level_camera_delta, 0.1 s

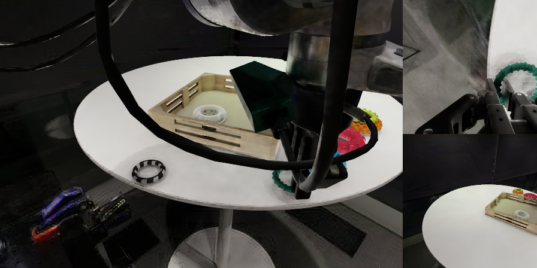R 142 258 267, 1 100 0, -3 0 100, 13. Camera 288, -1 52 85, 100 2 0

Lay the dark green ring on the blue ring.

R526445524499487502487
